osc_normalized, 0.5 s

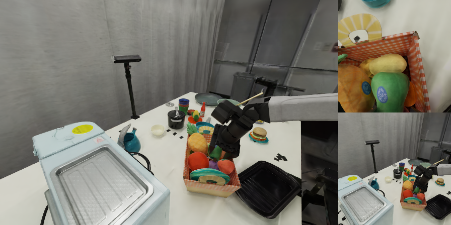R 543 -17 89, 35 -30 -89, -91 -33 -24, 55. Camera 437 430 500, 55 -69 -47, -77 -63 2

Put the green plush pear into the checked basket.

[-0.047, 0.002, 0.435, -0.003, -0.021, 0.002, -0.50]
